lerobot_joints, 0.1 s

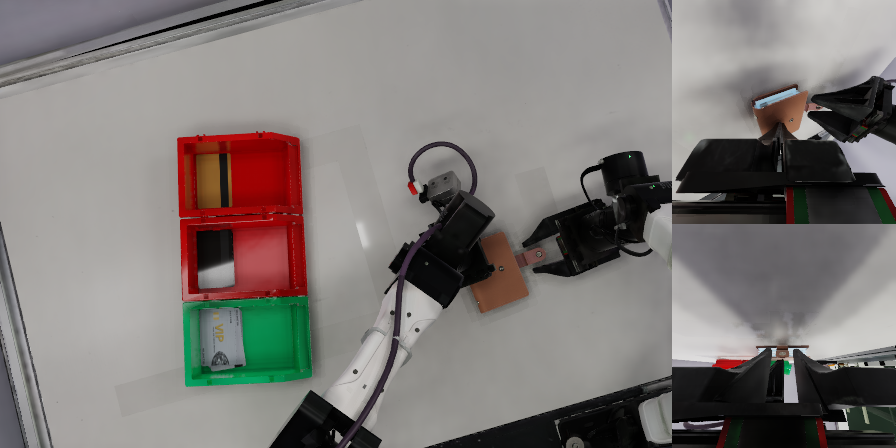R joints -9 108 59 -49 -21 75, 283 -254 21, -5 38 -92, -100 -9 2, 33. L joints -51 138 110 -37 17 -60, 287 -164 34, 4 -50 -86, 8 -86 51, 0. Camera 294 66 1162, 10 -3 -99, -27 -96 0
{"right_j1.pos": -9.5, "right_j2.pos": 107.5, "right_j3.pos": 59.4, "right_j4.pos": -48.5, "right_j5.pos": -21.2, "right_j6.pos": 74.7, "right_grip.pos": 39, "left_j1.pos": -50.8, "left_j2.pos": 137.7, "left_j3.pos": 110.4, "left_j4.pos": -37.0, "left_j5.pos": 16.8, "left_j6.pos": -59.7, "left_grip.pos": 0}

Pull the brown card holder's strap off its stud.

{"right_j1.pos": -10.6, "right_j2.pos": 107.5, "right_j3.pos": 61.0, "right_j4.pos": -52.1, "right_j5.pos": -26.8, "right_j6.pos": 72.6, "right_grip.pos": 39, "left_j1.pos": -50.8, "left_j2.pos": 138.6, "left_j3.pos": 112.2, "left_j4.pos": -39.4, "left_j5.pos": 16.2, "left_j6.pos": -59.6, "left_grip.pos": 0}
